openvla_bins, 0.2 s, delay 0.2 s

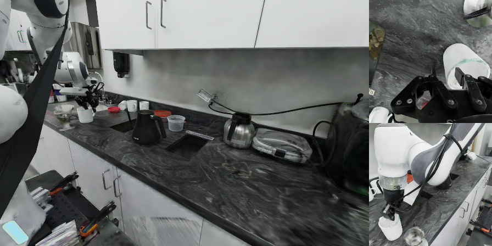R -611 -82 920, -6 83 55, -100 -6 -1, 44. Camera 362, 7 -94 -34

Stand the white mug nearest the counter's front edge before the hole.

128 128 128 128 128 128 130
